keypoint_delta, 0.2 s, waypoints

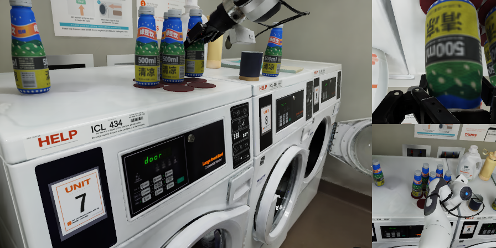R 22 29 880, -64 61 47, -61 -1 -80, 63. Camera 145, 2 33 94, 100 -5 0

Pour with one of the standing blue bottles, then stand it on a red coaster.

R504510493473498469523500532
